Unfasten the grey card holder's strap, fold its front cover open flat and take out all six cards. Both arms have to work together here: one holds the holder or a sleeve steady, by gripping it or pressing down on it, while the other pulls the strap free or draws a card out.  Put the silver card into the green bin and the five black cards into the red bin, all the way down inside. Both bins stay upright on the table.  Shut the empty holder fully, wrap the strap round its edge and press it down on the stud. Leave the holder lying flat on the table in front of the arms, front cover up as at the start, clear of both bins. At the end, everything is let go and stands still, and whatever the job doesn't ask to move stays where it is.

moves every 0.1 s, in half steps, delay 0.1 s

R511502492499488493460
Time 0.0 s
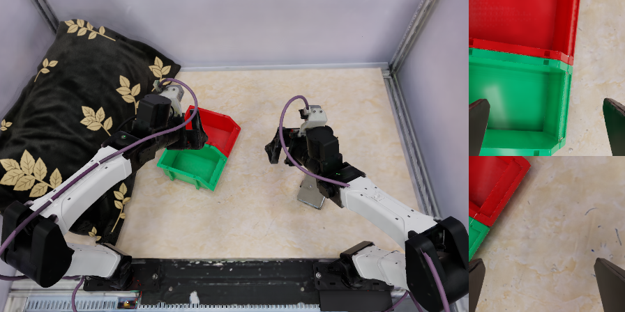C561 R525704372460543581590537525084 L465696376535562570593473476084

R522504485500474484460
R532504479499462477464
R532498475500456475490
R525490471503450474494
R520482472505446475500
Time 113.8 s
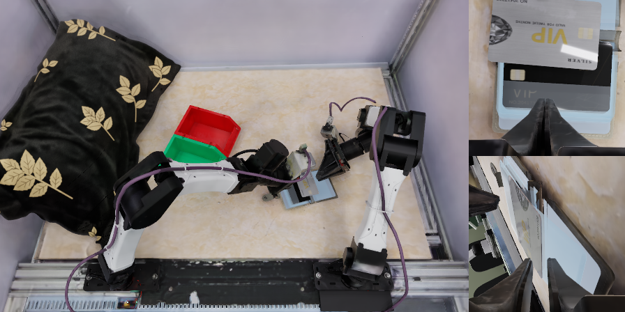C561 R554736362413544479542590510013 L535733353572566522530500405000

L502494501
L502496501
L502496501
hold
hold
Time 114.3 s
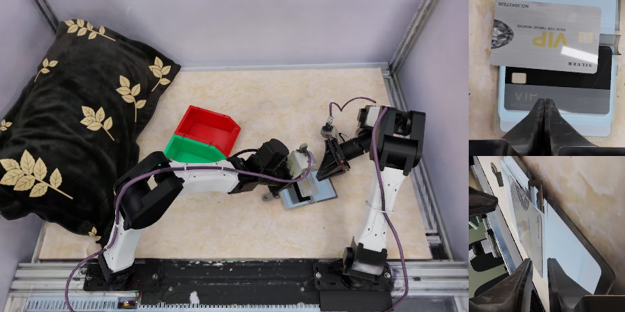C561 R554736362413544479542590510013 L536732354572565523530500405000

hold
L497502498
L497502498
L497502498
L497502498
R496504500498498499500 L497502498
R492506498 L497502498
R489510496496496500500 L497502498
R487510495496496500500 L497502498
R489508496
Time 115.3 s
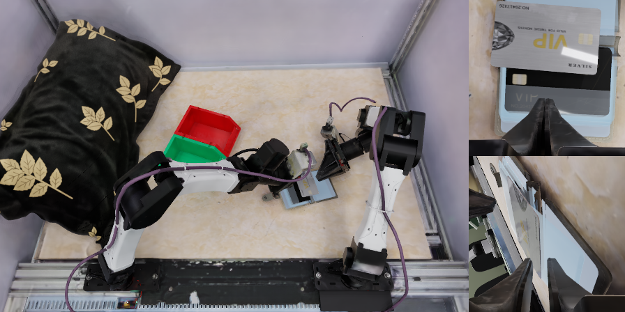C561 R554737362412543478542590509013 L536732354572565523530500405000

R490508497
R490508497
R490508497
R490508497
R490508497
R493508496
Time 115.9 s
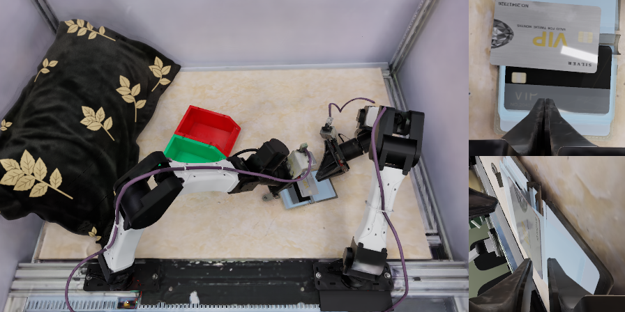C561 R554737362412543477542590508013 L536732353572566522530500405000

R497508498
R500508500
R500508500
R500508500
R500508500
R501508498
R503508499
R502508501
R501508498
R501506498
R501506498
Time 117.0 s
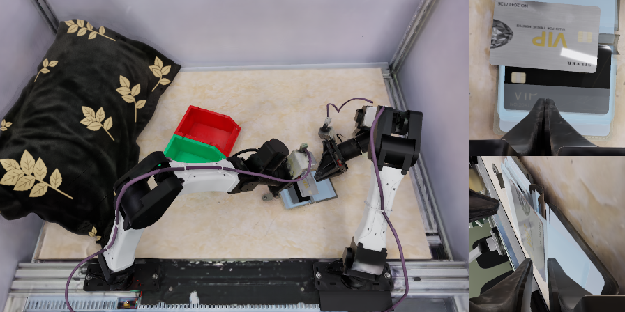C561 R553736361412542477542591507013 L536732353572566522530500405000

R503506499
R503506499
R503506499
R503506499
R503506499
R503504499
R503506499
R503508499
R503512499500498500500
R503512499
R503512499
R504512500
R504512500
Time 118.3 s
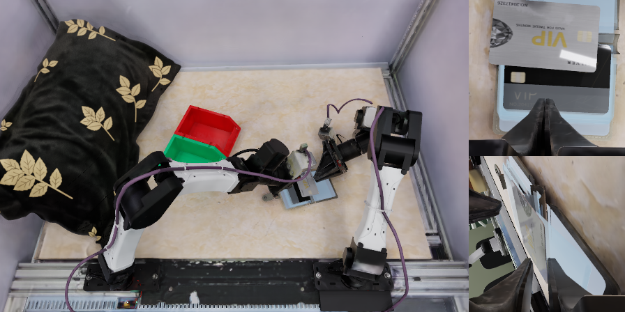C561 R553737361412541477541591506012 L536732353572566522530499405000

R504510500
R504502500
R504500500
R504500500
R504502500
R504502500
R504502500
R504500500
R505500498
R505500498
R504502500
R501502498501494498500
R495502497501492498500
R490502497501492498500
R486502497503490499500
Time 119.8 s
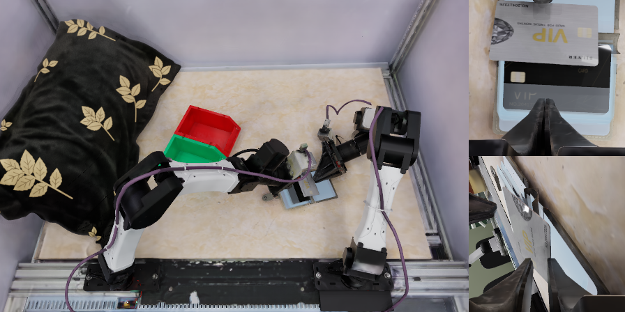C561 R552738361412541476541591506012 L536732353572566522530499405000

R490502497503492499500
R496502500503494499500
hold
R503502502
R503502502
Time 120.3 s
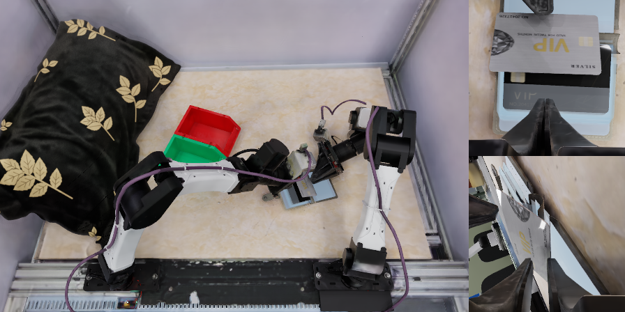C561 R550738360413541473541591507012 L536732353572566522530499405000

R503502502
R503502502
R503502502
R503502504
R503502504
R503502504
hold
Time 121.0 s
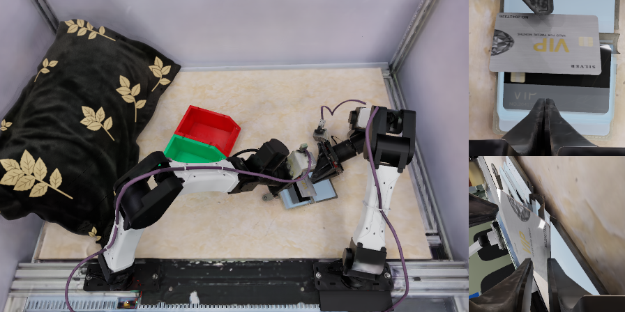C561 R550738360413541473540591508012 L536732353572566522530499405000

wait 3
L500498500517512502516
L499494502533524502516
L499490502548534504515
L506478506556540501500
L510472506562544500500
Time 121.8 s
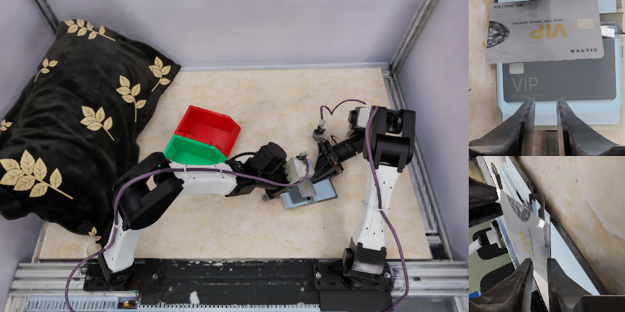C561 R550738360413541472540591508012 L533734352572566521517514402016

L512470511566544500500
L512470511566544500500
L514466512567546498500
L517466511567544498500
L517466510569544499500
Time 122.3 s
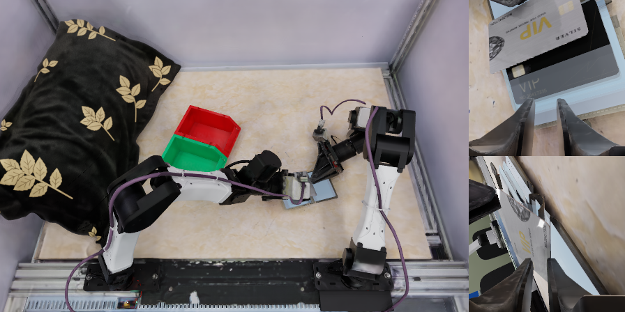C561 R550738360413541472540591508012 L532734353576561522489545412016

L522470505569542499500
L526474503569542499500
L526476503570540498500
L525478505572538499500
L522484505572538499500
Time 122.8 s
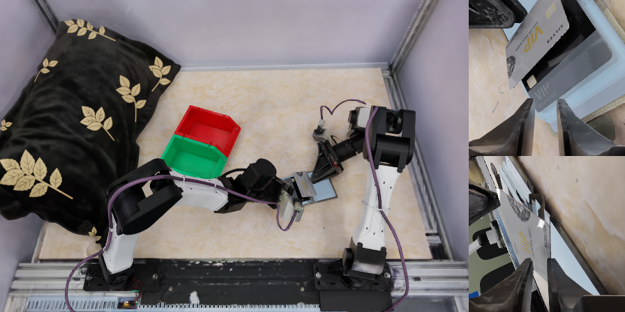C561 R550738360413541472540591508012 L533733352580555523467573440016

L521490503571538500500
L519498503570536502500
L518508501569536504500
L519518499550526505500
L520524497530518503500
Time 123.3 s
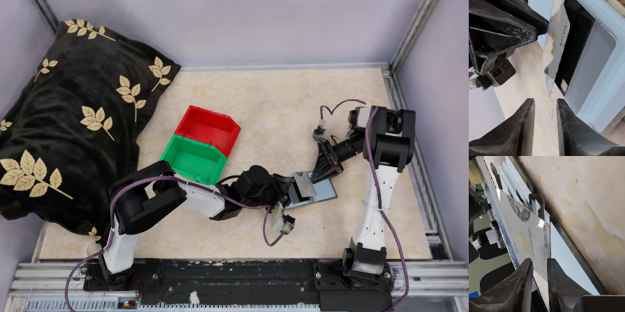C561 R550738360413541472540591508012 L535730353585547524457588480016

L522522498516510500500
L522522498507506499500
L520522497
L518518496
L518510496
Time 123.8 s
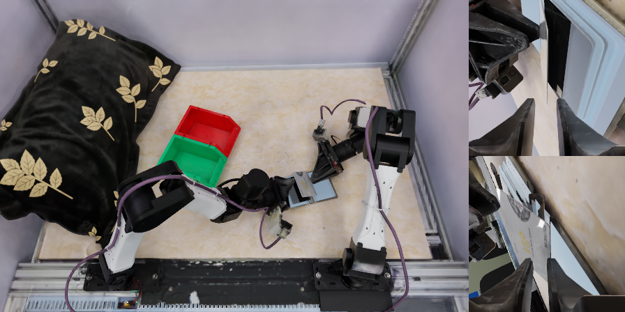C561 R550738360413541472540591508012 L536733353585547524455588487016

L519508499
L517508498
L517508498
L515508497
L510504499
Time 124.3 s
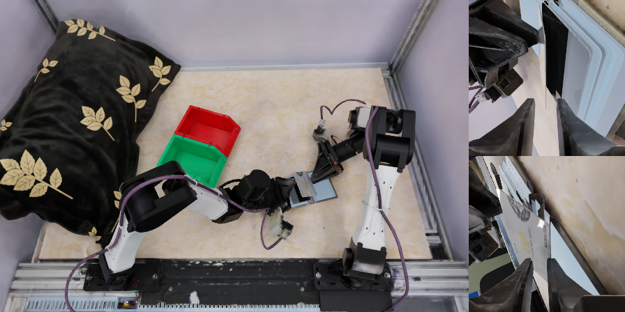C561 R550738360413541472540591508012 L537734353585547524455588487016

L506498501
L503496502
hold
hold
hold
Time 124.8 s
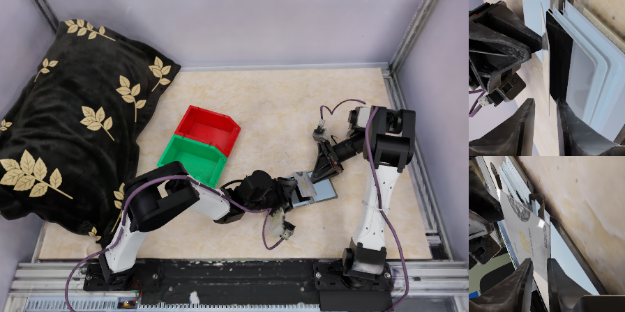C561 R550738360413541472540591508012 L538733353586546524456589488016

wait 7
L505506503
L511510504
L513510505
L512508502500500500500
L511506501
L513504501
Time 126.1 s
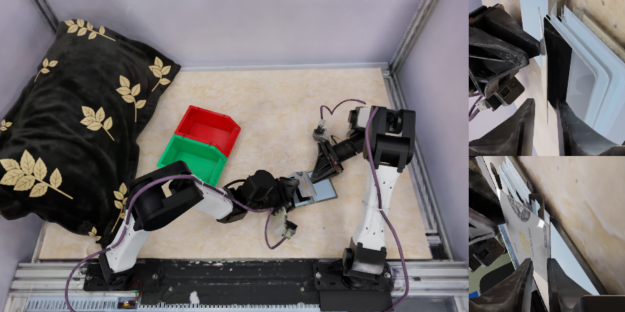C561 R550738360413541472540591508012 L540735354586546524456589488016

L515504502
L515506502501502498500
L515506502
L510506499
L505506498
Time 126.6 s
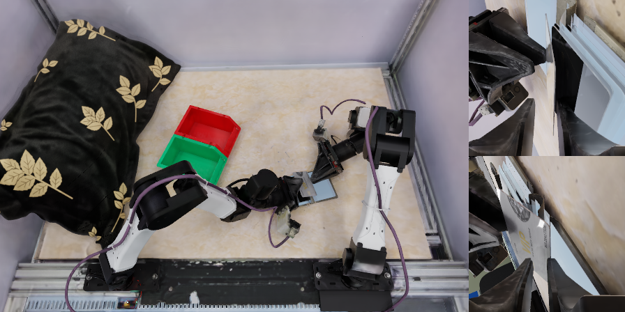C561 R550738360413541472540591508012 L543735355587544524457590489016

L500506496
L500506496
L500506496
L500506496
L500506496
L500506496
L500506496
L500506496
L500506496
L499506497
L498506499
L497506498
L497506498
L498506499
L497506498499500502484
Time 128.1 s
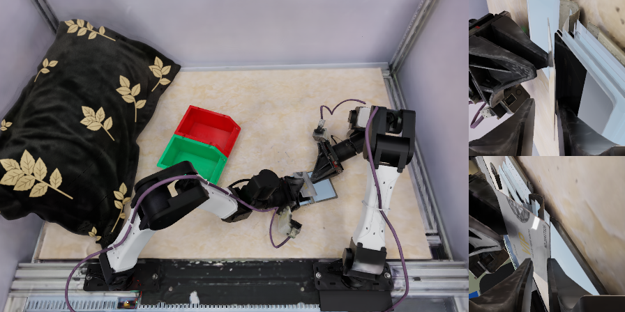C561 R550738360413541472541591508012 L544735354587544523458590489016

L498506499499500502484
L497502501499500502491
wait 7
L488492498
L478484495
L472472493
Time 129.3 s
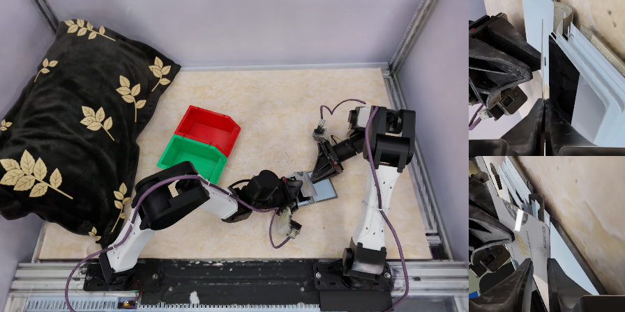C561 R550738360413541472541591508012 L543736354587544523457590489000

L468462492
L472450493
L477442496
L484448500503498495500
L493456505505498491500
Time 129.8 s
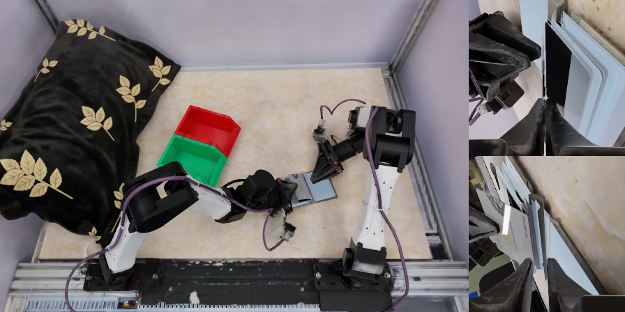C561 R550738360413541472541591508012 L539733351585549521453587487001

L496464507505498491500
L497470510505498491500
L497468510505498491500
L499464511506496490500
L501464510506496490500
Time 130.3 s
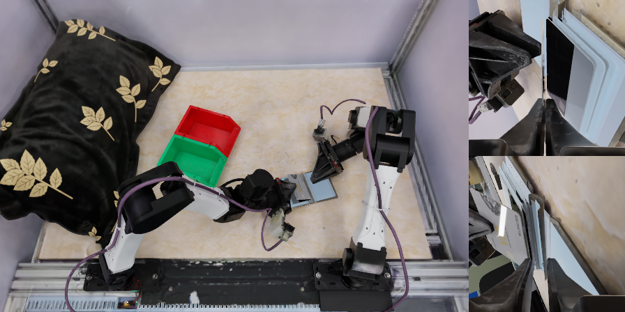C561 R550738360413541472541591508012 L538733350584550520452587487001

L503464511506498490500
L505472512505498491500
L504484509504498493500
L503494504
hold
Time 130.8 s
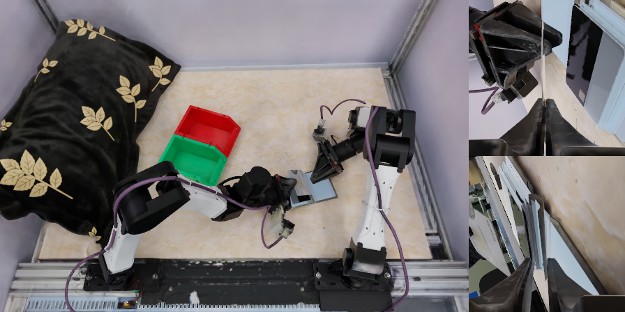C561 R550738361413541472541591508012 L538727352587544522457590489001

L501506498
L499508497
L499508497
L499508497
L498508499
L498508499
L497508501
L498508499
L495490502491488511500
L494474503483478518500
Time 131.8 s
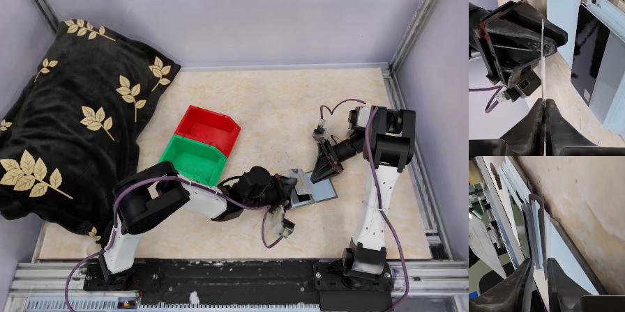C561 R550738361413541472541591508012 L538727352587544523457590489001

R502480497505502491500 L492456507477468526500
R505462491507504483500 L500426504475464525500
R507444488512504475500 L494422503472462526500
R510428483514504471500 L478442502468460533500
R503432479501506482500 L450470504465460538500
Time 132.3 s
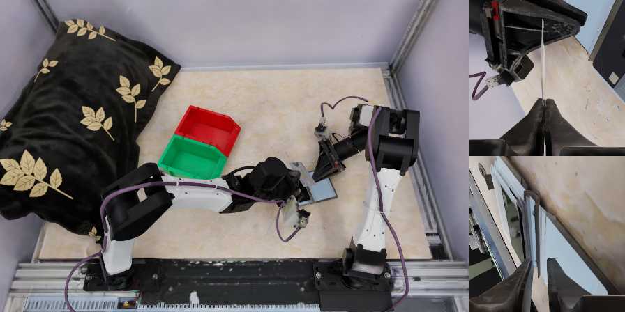C561 R553737363419555478551583521012 L540715354576556531452582469001

R491440470485508494500 L428482506463460541500
R483454461476508503500 L401492509466462541500
R479460456471508507500 L389488514468464537500
R477456455472508510500 L396484515475470529500
R477454455471508511500 L394480522478470524500
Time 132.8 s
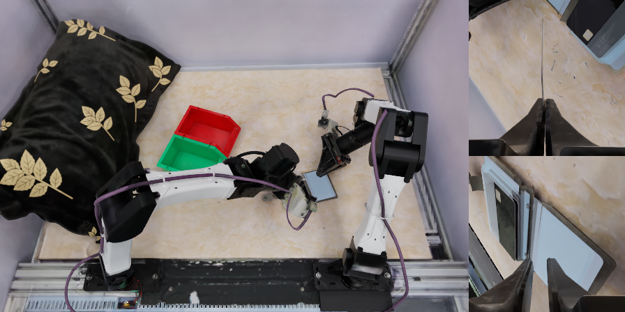C561 R555735364424562482557578525012 L528714356556576532445564446001

R477454460474508511500 L397476521478472522500
R479452468478506511500 L403476517481474522500
R482456474484504509500 L403470519481474522500
R487466482486504508500 L398470519479474521500
R493480484487502507500 L402472516479476521500
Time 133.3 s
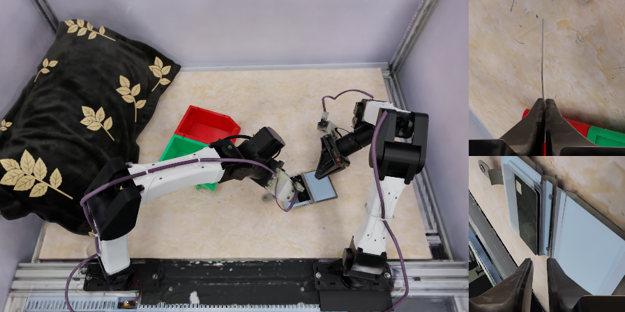C561 R552731360421558480555581518012 L512712361541585531448551431001

R496492486491500504500 L397472516479476521500
R499498493 L396472514479476521500
R502504497 L402474508479478521500
R503506499 L399474508479478521500
R502506501 L398476507478478520500
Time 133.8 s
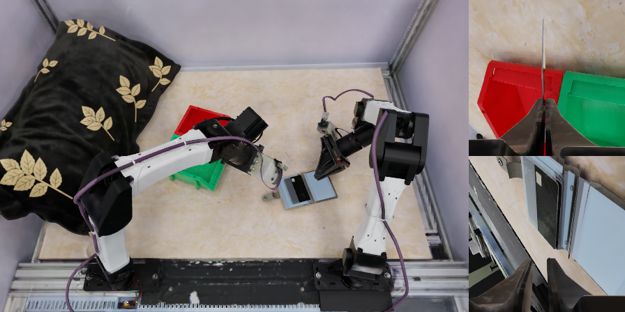C561 R552728359420556478554583514012 L496710367527592528455538419001

R503508502 L403478506478480520500
R503508502 L400486504478480520500
R502508501 L401492502475480520500
R502506501 L405500498476482519500
R502506501 L403504501475482520500
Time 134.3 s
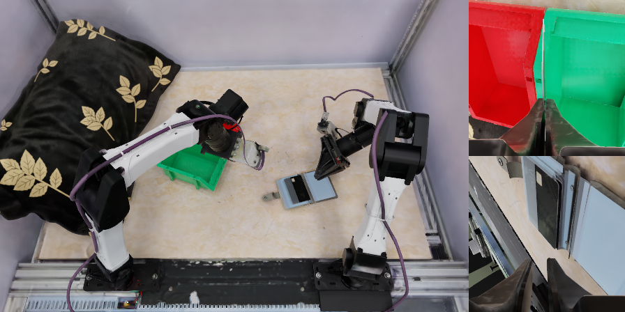C561 R552728359420556478554583514012 L479708373515596523465527410001

R502506501 L403512501475482520500
R502506501 L410516501475486520500
R502506501 L437540495478492515500
R502506501 L463560489482498513500
R502506501 L483574481485504510500
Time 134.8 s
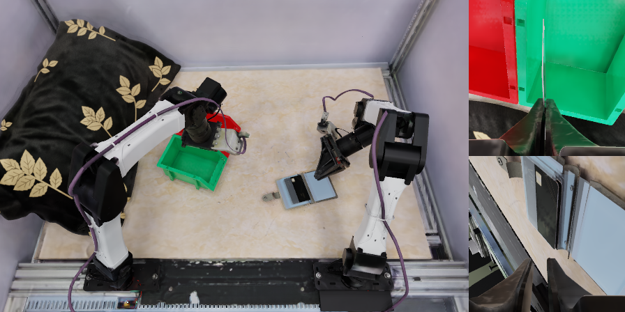C561 R552729359420555478554583514012 L465710376507598518475519405001

R502504501 L489578483486504508500
L497568489490506506500
L500548496493504505500
L500540496494504503500
L497538494493504505500
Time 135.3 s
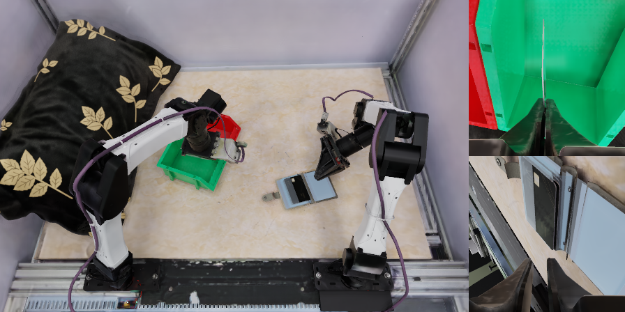C561 R552729359420556478554583514012 L465719375505599516474517405001

L494540490491504504500
L493540487490504506500
L493540487490504506500
L495538488490504506500
L493540487490504506500
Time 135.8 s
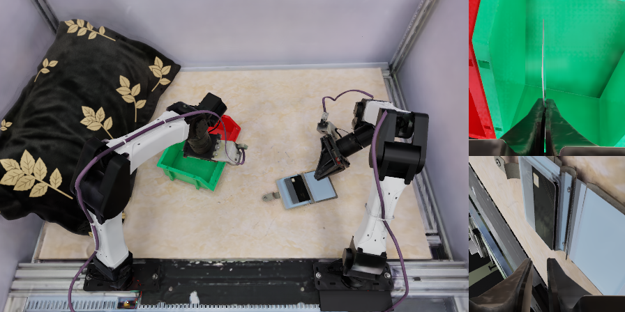C561 R552729359420556478554583514012 L465723375505599516474517405001

L493534487490504506500
L492528486490504506500
L493522487490504506500
L492520486490504506516
L493520484489506508516
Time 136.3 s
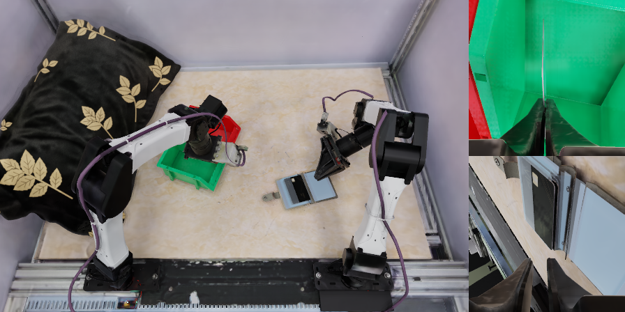C561 R552729359420556478554583515012 L465725375506598517474518405002

L491520484489504508514
L491518484489504508500
L492512486491502504500
L495504488494502503500
L496500491
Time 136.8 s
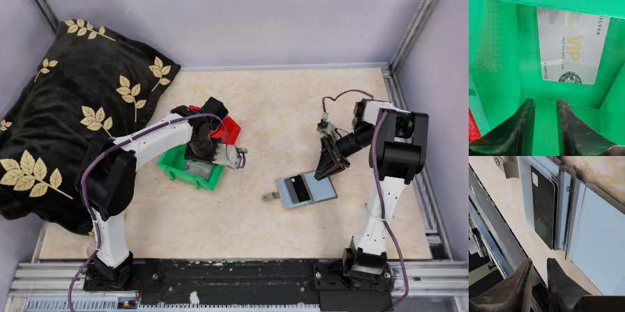C561 R552729359420556478554583515012 L464727375504599514472514405016

L499500493
L499498497
hold
hold
L503498502
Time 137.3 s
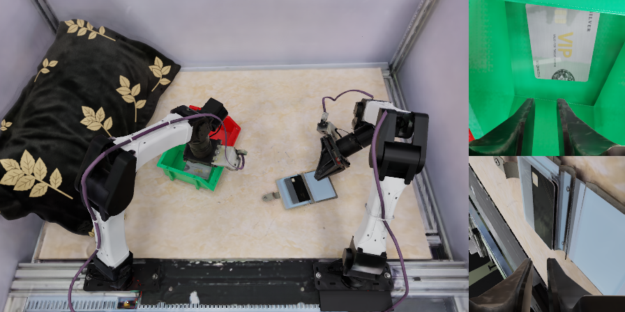C561 R552729359420556478554583515012 L464727374503599512472512405016

L503498502
L503498502
L503498502
L503498504
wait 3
L503498504
L514456499500496491484
L528416495498492483484
L555398483498486474491
L573400467495480468500
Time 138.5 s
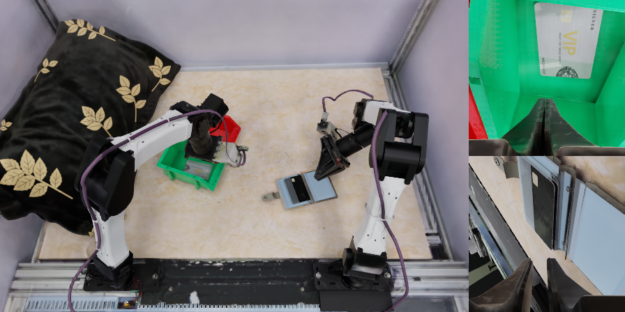C561 R552729359420556478554583515012 L468720375508599513474514404000

L583430450492478468500
L589448442492480468500
L591460447493478467500
L564466462497482473500
L568464472499480472500
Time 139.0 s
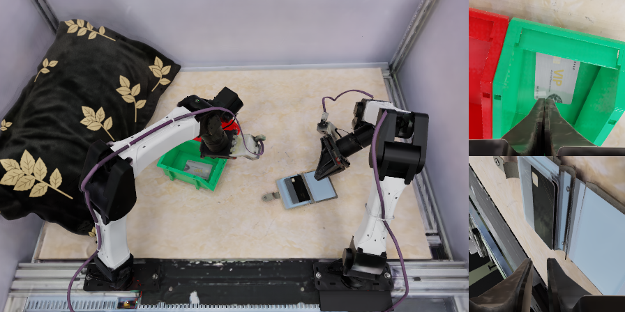C561 R552729359420556478554583515012 L482715366521598507485511402000

L581462478502480467500
L598460476504480463500
L609466473505478457500
L610474474505476455500
L600480480504476456500
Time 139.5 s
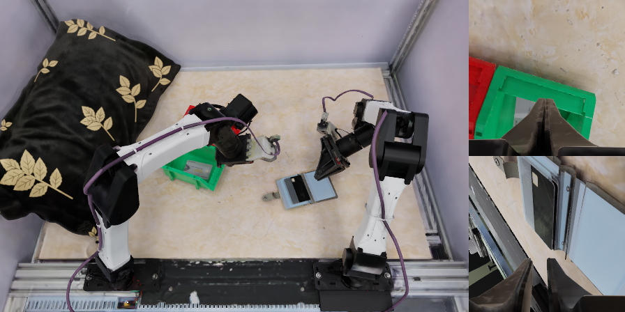C561 R552729359420556477554583515012 L496714361533594509496511401000

L595492477500474454500
L597496478501474453500
L590496481501476453500
L597492481502476451500
L604486485504476447500
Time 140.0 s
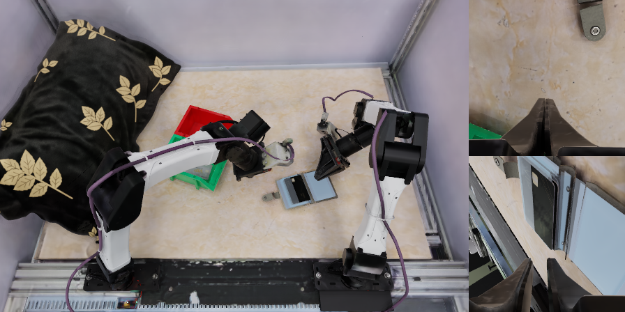C561 R552729359420556477554583515012 L509721355547588510510506401000

L599482486505476450500
L603488488504478447500
L600492493505478450500
L593496497503478454500
L579504502502482463500
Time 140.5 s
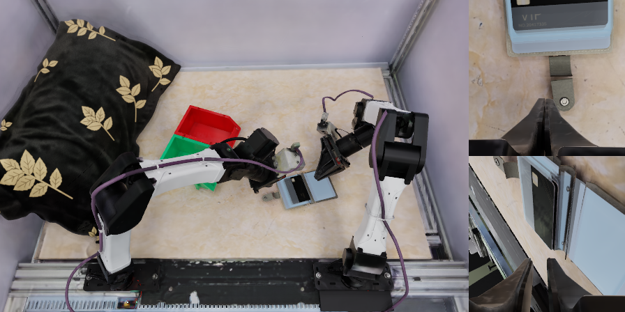C561 R552729359420556477554583515012 L523725350563576516522503402000

L563514510502486471500
L547520514504488480500
L535518515505490482500
L530512512506492485500
L526508510505492487500
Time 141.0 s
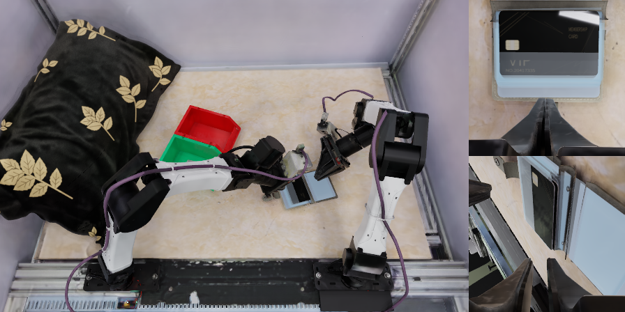C561 R552729359420556477554583515012 L530730350569570518526499404000

L526506510507492488500
L525508509506492490500
L525508509506494490500
L520506509506494490500
L516500509505494491500
